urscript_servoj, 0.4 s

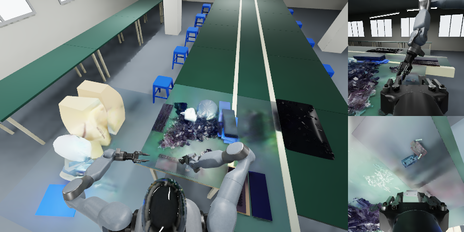R joints 39 59 -113 103 -68 0 -20, 501 -70 31, 45 35 -82, -61 79 1, 36. L joints 7 -27 50 -70 -71 -27 77, 440 190 184, 1 -99 -17, -100 -1 -1, 43. Camera -45 -37 1284, 64 2 -77, 1 -100 -2
servoj([0.6730, 1.0341, -1.9805, 1.7971, -1.1880, 0.0080, -0.3486]) # right
rq_move(165) # right
servoj([0.1215, -0.4684, 0.8769, -1.2174, -1.2397, -0.4665, 1.3465]) # left
rq_move(149) # left

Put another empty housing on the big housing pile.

servoj([0.6749, 1.0325, -1.9792, 1.7959, -1.1895, 0.0062, -0.3517]) # right
rq_move(183) # right
rq_move(151) # left
